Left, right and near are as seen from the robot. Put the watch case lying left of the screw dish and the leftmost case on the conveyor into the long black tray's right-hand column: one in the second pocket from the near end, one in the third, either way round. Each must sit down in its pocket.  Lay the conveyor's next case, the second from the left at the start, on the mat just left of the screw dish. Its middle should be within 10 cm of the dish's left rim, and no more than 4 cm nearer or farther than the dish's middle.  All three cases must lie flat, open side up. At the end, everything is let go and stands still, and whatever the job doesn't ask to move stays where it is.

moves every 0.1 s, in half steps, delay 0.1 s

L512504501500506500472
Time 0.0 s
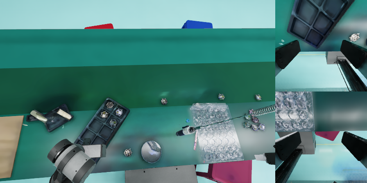C569 R662677238500600497600500507086e692649207 L457678242502600495600498507086e443649201

R506502498 L522512496500510502472
R506502498 L536518495500518502491
R502500500 L546522495500524500500e490498499
L562528497502530500500e490498501
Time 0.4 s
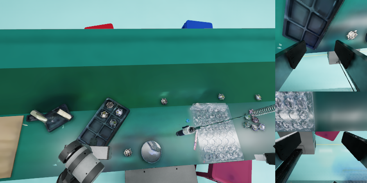C569 R662677238500600497600500507086e692649207 L466680242502600496600498493059e445649201

R504502498 L570532497502536502500
L574534497502536500500
L577534496502536500500
L573536495502534500500
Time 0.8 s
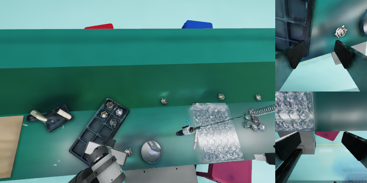C569 R662677238500600497600500507086e692649207 L483687242500600499594499465058e447650203

L566536497502532500500e517500509
L554534496500526502500e514500507
L542530497500520500500
L528522498500514500500
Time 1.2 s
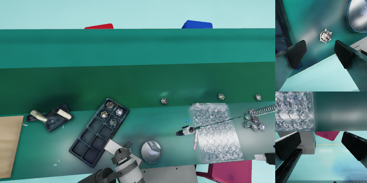C569 R662677238500600497600500507086e692649207 L496693242501600500584499446058e451650204

L518518497500508502500
L506512498
L498506498
L496504498
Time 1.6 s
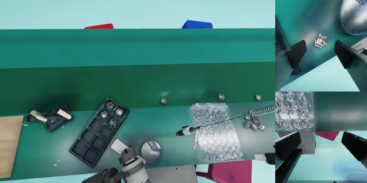C569 R662677238500600497600500507086e692649207 L499695242501600501582500443058e453650205

L496504498
L496504496
L498502498
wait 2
L500510500
L500520498
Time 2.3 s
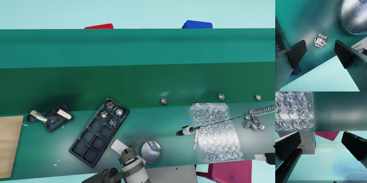C569 R662677238500600497600500507086e692649207 L498696242500600501582500443058e453651204

L500528498
L498534500
L498530500
L500524498e509518481
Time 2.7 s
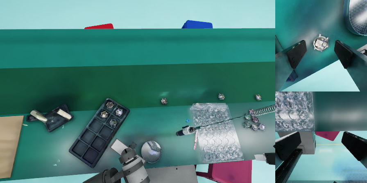C569 R662677238500600497600500507086e692649207 L498702242500600500582500443058e452653201

L500518500e513518483
L500514498
L500510500
L500506500
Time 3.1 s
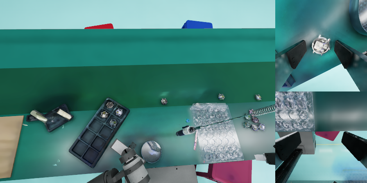C569 R662677238500600497600500507086e692649207 L498706242500600500582500443058e453655199

L500502500500500500471
L500500500500500498471
L500500500500500500492
L500500500500500500494
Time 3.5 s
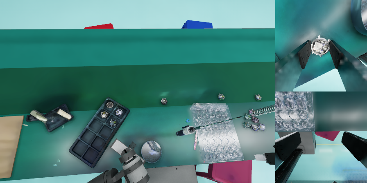C569 R662677238500600497600500507086e692649207 L498706242500600500582500443036e453655199

L500498500500500500494
L500500500500500500494
L500500500500500500504
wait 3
L500490500
L500480500
L498466502
L494456502
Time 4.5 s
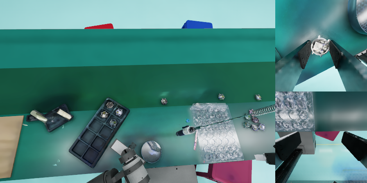C569 R662677238500600497600500507086e692649207 L498702241500600500582500443036e452654200

L463460511
L434466519500496500500
L410482524500492500500
L398496527500494500500
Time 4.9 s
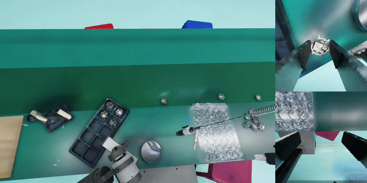C569 R662677238500600497600500507086e692649207 L485695245501600500583499445036e446651201

L400504527500494500500e447490480
L406510525500492500500e455490479
L424514519500494500500
L441516514500496500500
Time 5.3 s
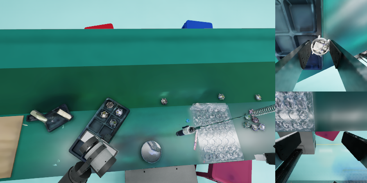C569 R662677238500600497600500507086e692649207 L465697251501600501586500448036e436648198

L459514511
L473510506
L488506503
hold
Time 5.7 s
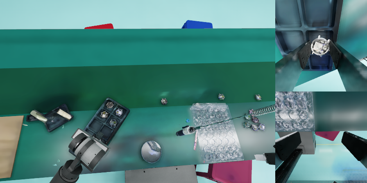C569 R662677238500600497600500507086e692649207 L459699252501600501586500449036e432647196

hold
hold
L500508500
L500516500
L500516500
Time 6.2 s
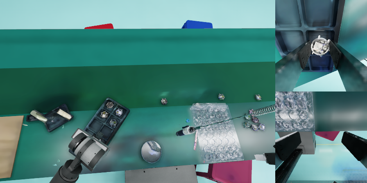C569 R662677238500600497600500507086e692649207 L459700252501600501586499449036e432648195

L500514500
L498514500
L498512500
L500510500
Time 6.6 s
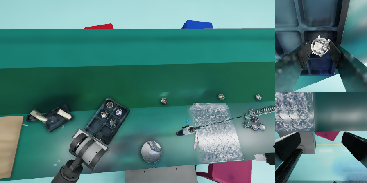C569 R662677238500600497600500507086e692649207 L459703253501600501586499449036e432648194

L500510500
L500508500
L500506500
hold
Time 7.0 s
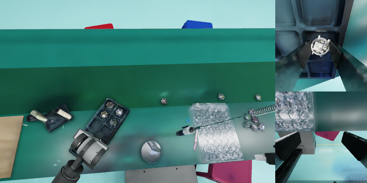C569 R662677238500600497600500507086e692649207 L459705253501600501586499449036e433649194

hold
L500502500500498500514
hold
L500500500500500502496
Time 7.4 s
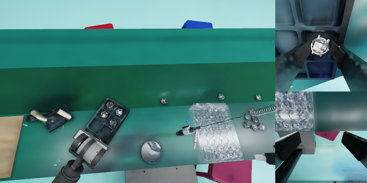C569 R662677238500600497600500507086e692649207 L459705253501600501586500450043e433649194

hold
hold
hold
hold
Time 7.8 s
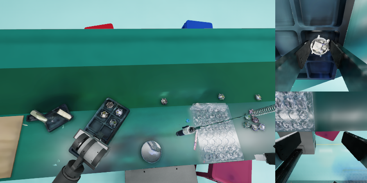C569 R662677238500600497600500507086e692649207 L459705253500600501586500450040e433649194

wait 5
L500490500
L500480500
L504466504
L510454507502500498500
L538456525508500495500
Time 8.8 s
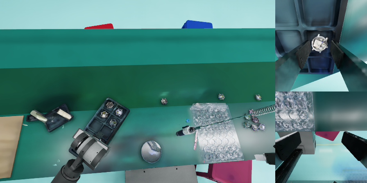C569 R662677238500600497600500507086e692649207 L460699253501600501586500450040e434648197

L563464543513500493500
L584478556517500491517
L596488565519500489517
L600492565519500487500
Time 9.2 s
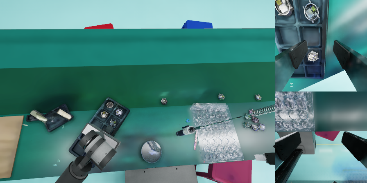C569 R662677238500600497600500507086e692649207 L477694264507599512587500450057e442647202

L600494565519498489500
L600494565519498489500
L599494567521500489500
L600494565521500489500
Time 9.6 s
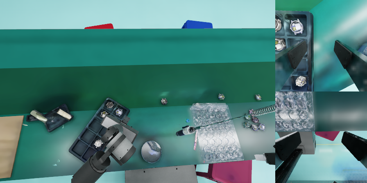C569 R662677238500600497600500507086e692649207 L499692279515595527587500451057e454647207

L600494565519500489500
L600494565519500489500
L600492565519498489500
L600494565519498489500
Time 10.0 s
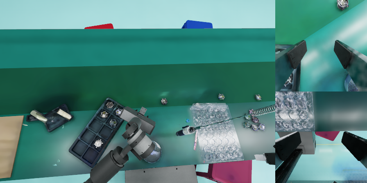C569 R662677238500600497600500507086e692649207 L521691293522589541588500452057e466646210

L600494565521500489500
L594496561519500489500
L590500559517500491500e542466523
L573506547515500493500e530464522
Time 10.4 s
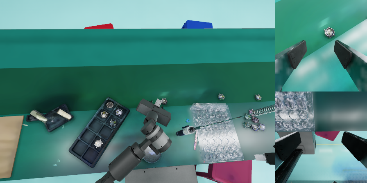C569 R662677238500600497600500507086e692649207 L541691307528580553588499453057e478642213

L555510538512500495500
L538512525508500497500
L527508514
L512504507
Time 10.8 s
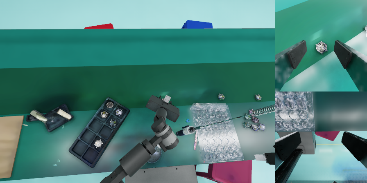C569 R662677238500600497600500507086e692649207 L550694313531576558588500453057e483638216

Le494494506
Le492496505
hold
hold
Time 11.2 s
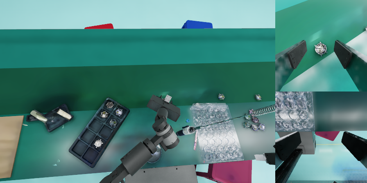C569 R662677238500600497600500507086e692649207 L551694313531576558588500453057e484636217

hold
L504510506
L505520510
L507526511
L505532510
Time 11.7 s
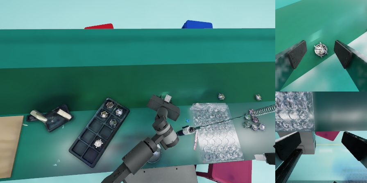C569 R662677238500600497600500507086e692649207 L552698315531576558588500453057e486635217

L504528506
L502522502
L502516500
L500514500
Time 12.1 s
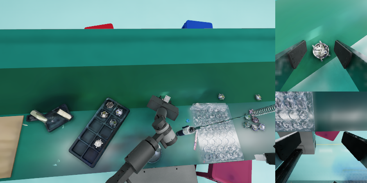C569 R662677238500600497600500507086e692649207 L552703316531576558588500453057e489633217

L500508500
L500504500
L500502500500500498472
L500500500500500500472
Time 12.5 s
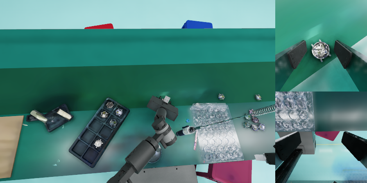C569 R662677238500600497600500507086e692649207 L552704316531575558588500453038e490633217

L500500500500500500492
L498500500500500500494
L498502500500500500494
L500500500500500500494
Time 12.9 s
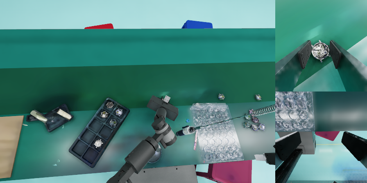C569 R662677238500600497600500507086e692649207 L552704316531575558588500453036e489633217

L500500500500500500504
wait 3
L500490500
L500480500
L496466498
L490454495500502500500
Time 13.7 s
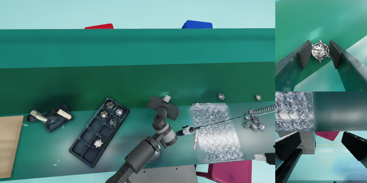C569 R662677238500600497600500507086e692649207 L552699316531575558588499453032e485635217

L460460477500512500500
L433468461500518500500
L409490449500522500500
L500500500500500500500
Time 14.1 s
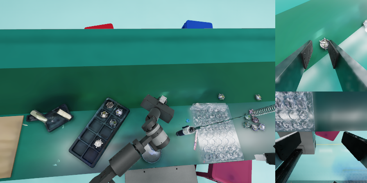C569 R662677238500600497600500507086e692649207 L540691308540574554581500441031e473640215

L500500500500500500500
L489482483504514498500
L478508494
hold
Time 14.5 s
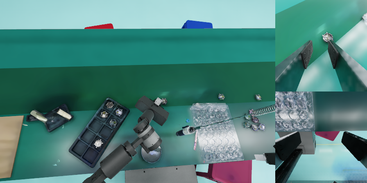C569 R662677238500600497600500507086e692649207 L539692308539575554581500441031e467642214

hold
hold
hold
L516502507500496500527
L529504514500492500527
